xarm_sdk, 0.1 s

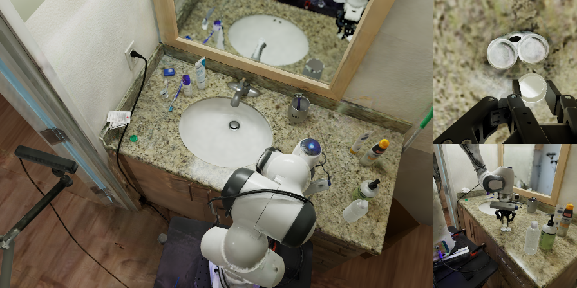R 357 -159 18, 0 1 -100, -44 90 1, 33. Camera -188 40 1371, 44 8 -89, 18 -98 0
arm.set_servo_cartesian([357.4, -159.5, 17.8, 179.6, 0.3, -154.2])
arm.set_gripper_position(320)

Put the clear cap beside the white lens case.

arm.set_servo_cartesian([357.3, -159.2, 16.5, 179.6, 0.4, -154.2])
arm.set_gripper_position(49)
